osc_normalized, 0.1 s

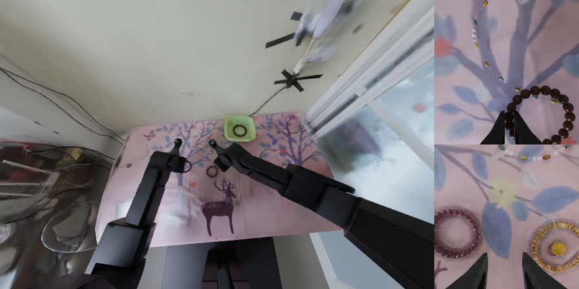R 438 -5 48, 17 17 -97, 70 -71 0, 31. L 423 204 55, 25 -3 -97, -20 -98 -2, 8. Base. Camera 218 25 612, 50 0 -87, 0 -100 0

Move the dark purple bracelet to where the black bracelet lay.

[-0.034, 0.094, 0.009, 0.026, -0.013, 0.087, 0.37, 0.056, 0.066, 0.002, -0.009, -0.004, 0.093, 1.00, 0.000, 0.000, 0.000]
